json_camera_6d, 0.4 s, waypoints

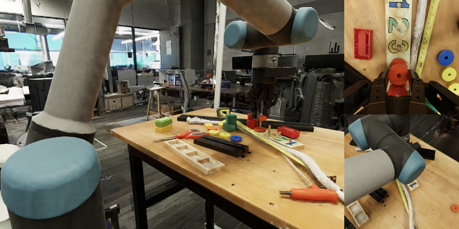R 303 -2 706, 2 97 23, -94 10 -31, 33. Camera 244, -3 -97 -23
{"arm": {"position": [0.303, -0.002, 0.706], "rotation": [0.327, 0.209, -0.922, -0.945, 0.098, -0.313], "gripper": 0.033}}

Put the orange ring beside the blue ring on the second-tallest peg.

{"arm": {"position": [0.305, 0.007, 0.708], "rotation": [0.327, 0.209, -0.922, -0.945, 0.097, -0.313], "gripper": 0.021}}
